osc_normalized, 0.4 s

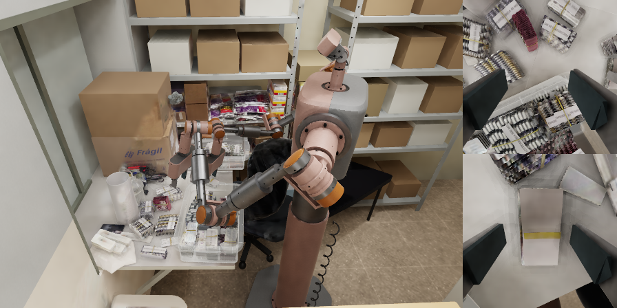R 507 -37 42, 21 -3 -98, -14 -99 0, 64. L 545 186 184, 26 -3 -97, -11 -99 0, 60. Camera -23 995 981, 31 -77 -56, -93 -37 0

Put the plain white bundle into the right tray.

[0.009, 0.003, -0.134, 0.011, 0.007, 0.006, -0.51, 0.000, 0.000, 0.000, 0.000, 0.000, 0.000, -0.56]
